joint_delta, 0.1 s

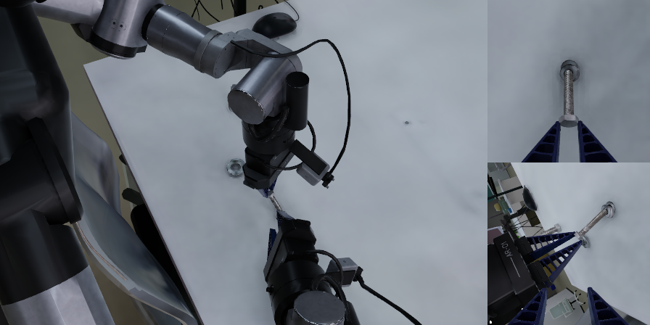R joints -11 -51 22 -87 -124 53 -77, 354 -145 128, 35 84 -42, -43 -25 -87, 37. L joints -70 9 -57 -58 54 82 90, 394 -41 66, 5 -8 -100, -86 -51 0, 18. Camera 53 -634 1038, 27 55 -79, 90 -44 0

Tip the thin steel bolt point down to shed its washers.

R500500500500500500500501 L501513502472503512490482
